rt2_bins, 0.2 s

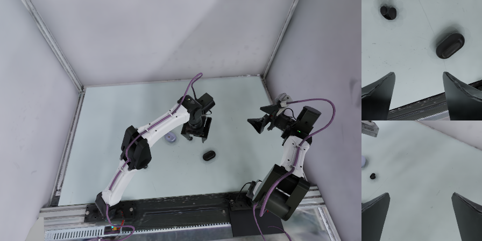R 303 -343 237, 78 62 -13, 62 -78 1, 85. L 275 -87 117, 16 -17 -97, -36 -93 11, 65. Camera -186 2 956, 56 -3 -83, -7 -100 -2

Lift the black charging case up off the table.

0 128 128 128 128 128 128 0 122 116 128 127 121 101 60
